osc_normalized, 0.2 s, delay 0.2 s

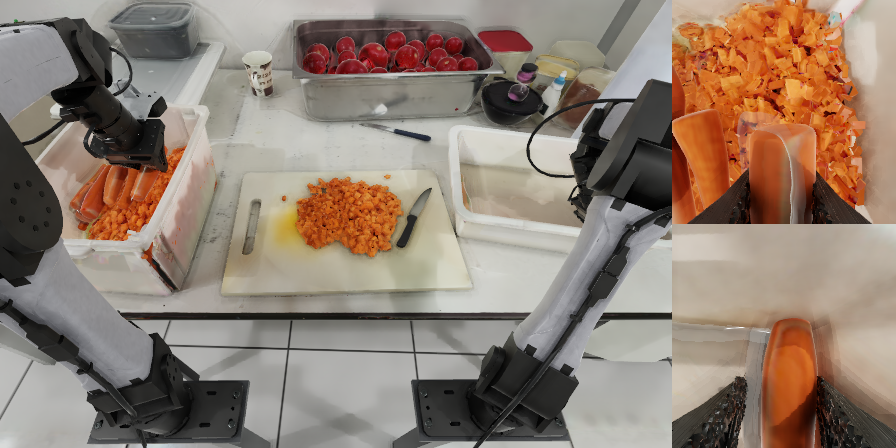R 288 -546 29, -44 -47 -76, -89 12 44, 45. L 368 316 147, 29 -3 -96, -3 -100 2, 28. Camera -82 -2 562, 61 -1 -79, -1 -100 1

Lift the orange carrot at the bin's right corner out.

[-0.003, -0.001, 0.002, 0.000, 0.000, 0.000, 0.02, 0.000, 0.000, 0.000, 0.000, 0.000, 0.000, 1.00]
